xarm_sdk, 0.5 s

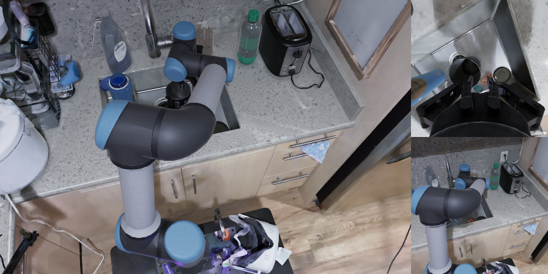R 594 -167 216, 0 0 -100, -48 -88 0, 36. Camera -204 -2 1251, 47 -14 -87, -28 -96 0
arm.set_servo_cartesian([593.6, -167.5, 216.4, -179.9, 0.1, -28.9])
arm.set_gripper_position(359)

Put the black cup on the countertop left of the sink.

arm.set_servo_cartesian([597.0, -172.2, 183.8, -179.6, -0.5, -31.7])
arm.set_gripper_position(358)
